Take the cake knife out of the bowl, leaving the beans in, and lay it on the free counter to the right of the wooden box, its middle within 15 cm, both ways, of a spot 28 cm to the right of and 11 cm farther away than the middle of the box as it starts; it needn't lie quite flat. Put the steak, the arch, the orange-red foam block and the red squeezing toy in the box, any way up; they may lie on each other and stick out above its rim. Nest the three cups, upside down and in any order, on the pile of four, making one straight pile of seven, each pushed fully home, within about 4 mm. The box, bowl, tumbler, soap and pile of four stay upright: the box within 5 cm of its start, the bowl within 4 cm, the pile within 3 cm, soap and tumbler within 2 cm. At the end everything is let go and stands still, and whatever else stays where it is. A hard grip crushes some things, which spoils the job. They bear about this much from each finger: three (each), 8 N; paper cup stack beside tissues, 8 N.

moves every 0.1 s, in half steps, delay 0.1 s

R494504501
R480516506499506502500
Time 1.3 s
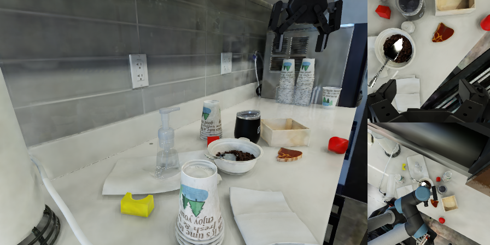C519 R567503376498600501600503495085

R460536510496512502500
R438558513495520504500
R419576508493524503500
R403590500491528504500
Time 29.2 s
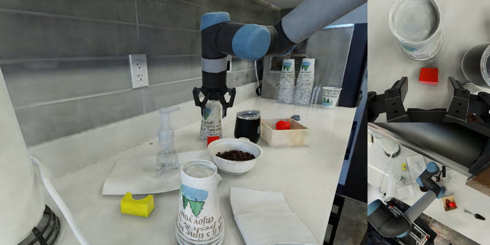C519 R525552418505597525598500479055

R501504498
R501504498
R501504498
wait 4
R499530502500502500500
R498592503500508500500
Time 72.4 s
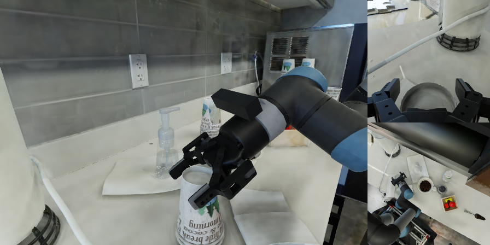C519 R497554320421550465459500591076

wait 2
R499500502500500500477
R500500500500500500477
R500500500500500500477
R500500500500500500493
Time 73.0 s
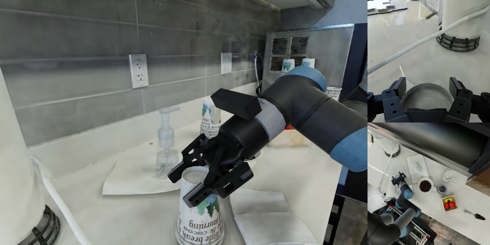C519 R497554320421550465459500591053

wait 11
R499496502
R498482503
R497460505
R496436507
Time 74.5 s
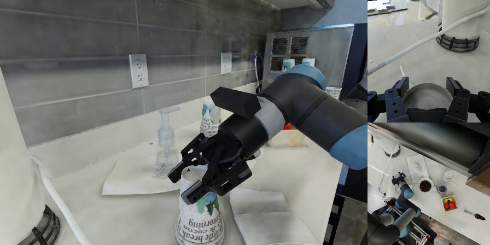C519 R497551320421550465459500591053

R497418505
R500400500
R507388493
R514378485
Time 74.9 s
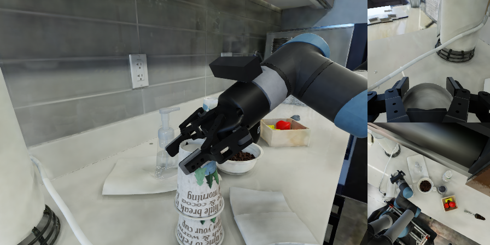C519 R497535320421551465459500591053

R523376474
R530378467
R536386459
R539400456
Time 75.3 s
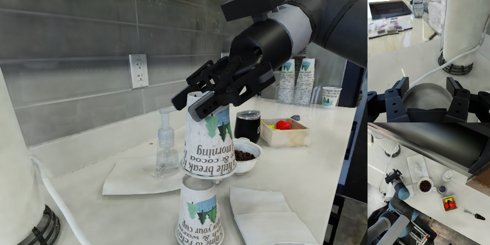C519 R502514315421551465459500591053

R537416457
R531436465
R519458477
R509480489
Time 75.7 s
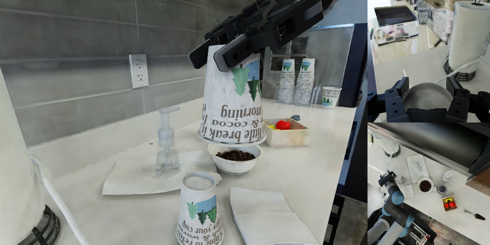C519 R507502308421550465459500591053

R502494497
hold
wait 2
R495496516500504500500
R479494563500512500500
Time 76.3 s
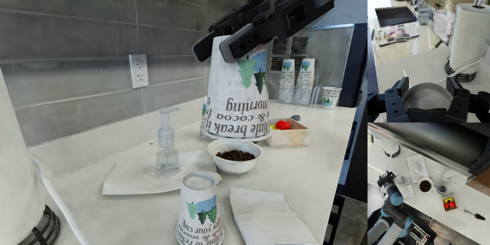C519 R508501308421550465459500591053

R459492633501526498500
R448496706502542497500
R450500766500554496500
R467510815499562497500
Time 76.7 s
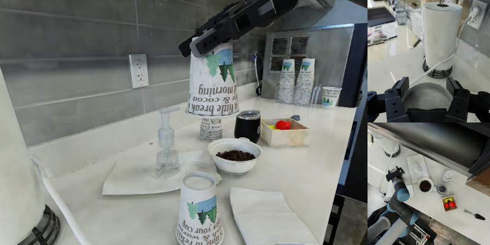C519 R500500340416552484481499598053

R485508715498540499500
R505518728500542500500
R526528755500548500500
R527528730500544500500
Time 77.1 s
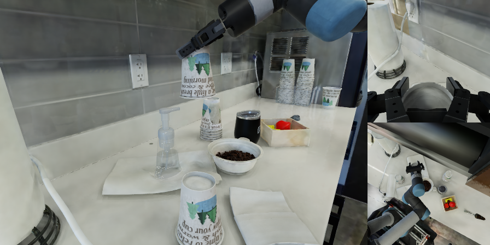C519 R499503386415552509511500599053

R546534716499542502500
R563538715501542503500
R558536693501538503500
R561534654501532503500
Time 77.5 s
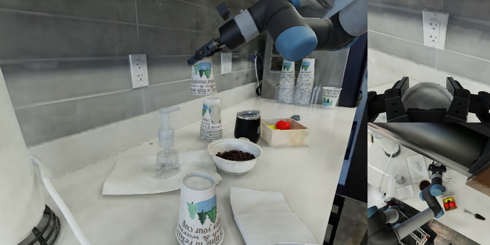C519 R509510425420551531537500593053

R559530625501526503500
R560534626499526502500
R529516556500512500500
R508504514
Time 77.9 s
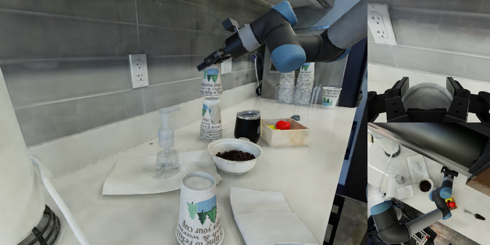C519 R517514442424550541548500588053

hold
hold
hold
R500520504
R498566511
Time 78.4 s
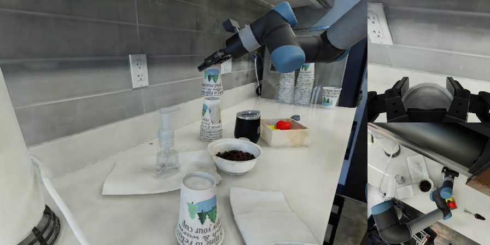C519 R517515443424550542548500588053

R497622512
R498656506
R500650496
R501610491
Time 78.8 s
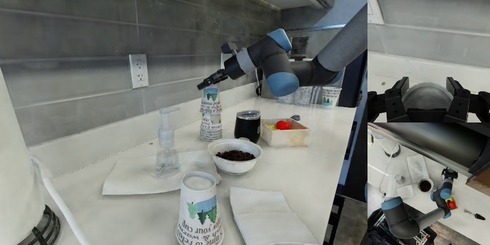C519 R517538444424550542548499588053

R502554494
R500518496
R499504497
R499504497
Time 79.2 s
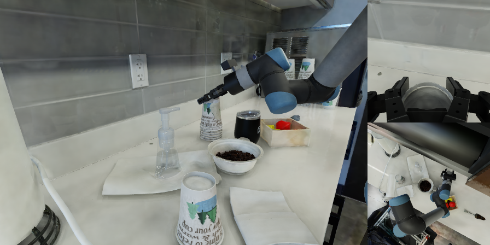C519 R517544444424550542548500587053

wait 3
R501502498500500500523
R501502498500500500523
R501502498500500500522
R500500500500500500510
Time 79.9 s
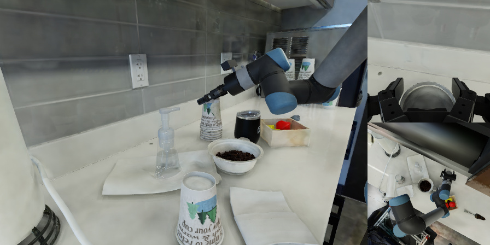C519 R517544444424550542548500587076

hold
hold
R507482497
R522434483
R543378461
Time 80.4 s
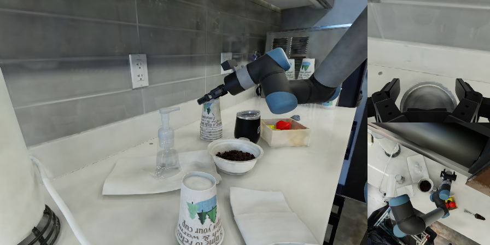C519 R518542443424550542548500588076

R559338436
R564336417
R556360415
R538408436
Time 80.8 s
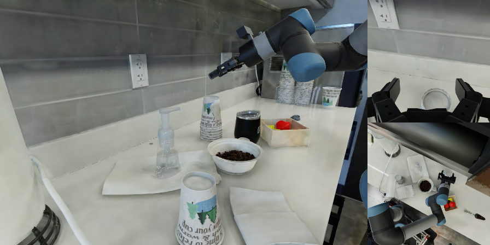C519 R529514430424550542548500588076

R518456469
R505488492
hold
hold
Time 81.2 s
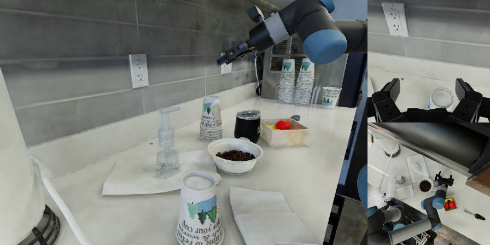C519 R531509426424550542548500587076

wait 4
R485510479500494500500
R451540424499478497500
R408578342499454494500
R381612262499432494500
R418578323498450496500
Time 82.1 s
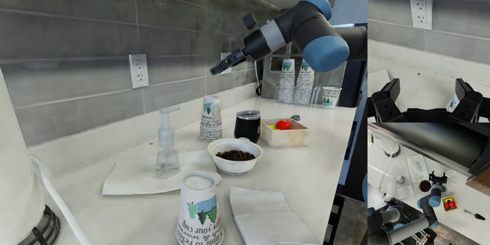C519 R518521403418552523527499596076

R427586290499444497500
R441592252500436500500
R450584277500444500500
R478570285500448504500
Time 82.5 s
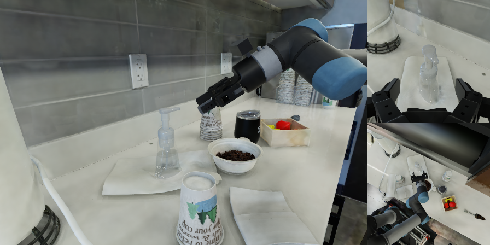C519 R506537361416553491489500599076

R495566286500450504500
R505578245498438506500
R513546338500460504500
R508520427499482502500
